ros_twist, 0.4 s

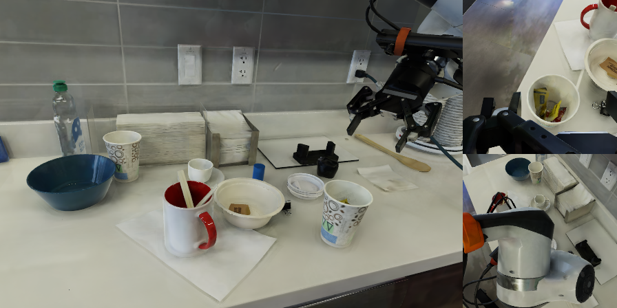R 420 -26 212, -1 72 -69, 100 2 0, 88. Camera 219 495 407, 67 -60 -44, -64 -76 7

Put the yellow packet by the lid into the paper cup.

twist: {linear: {x: 0.002, y: 0.001, z: 0.001}, angular: {x: 0.00, y: 0.00, z: 0.00}}
gripper: {position: 0.088}
